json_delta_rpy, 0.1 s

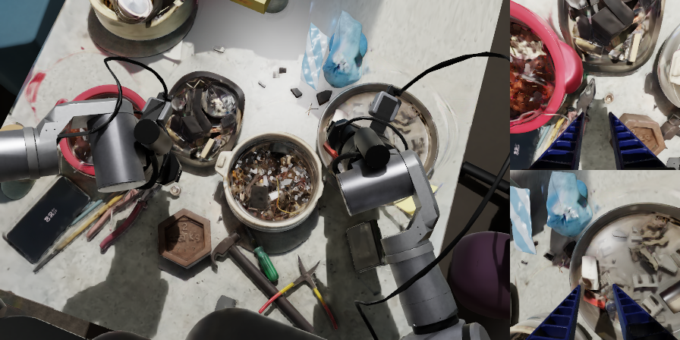R 545 -50 73, 58 19 -79, -3 -97 -26, 44. L 342 269 93, 18 0 -98, 3 -100 0, 35. Camera 141 4 1126, 25 9 -96, 34 -94 0

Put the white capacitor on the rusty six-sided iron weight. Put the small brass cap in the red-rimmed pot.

{"right": {"position": {"x": 2.5, "y": 6.2, "z": -4.5}, "rotation": {"roll": 0.3, "pitch": 0.1, "yaw": 0.0}}, "left": {"position": {"x": -2.0, "y": -4.3, "z": -9.1}, "rotation": {"roll": 0.0, "pitch": 0.2, "yaw": -0.3}, "grip": 0.33}}
